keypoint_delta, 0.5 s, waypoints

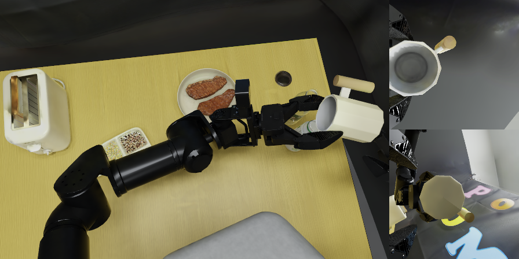R 365 682 167, -86 -40 32, 12 44 89, 92. L 309 634 199, 95 -31 2, -13 -43 -89, 81. Camera 1017, 0 96 26, 100 0 0

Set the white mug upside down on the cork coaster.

R511500498506493508505488501 L500500500506517535495482463
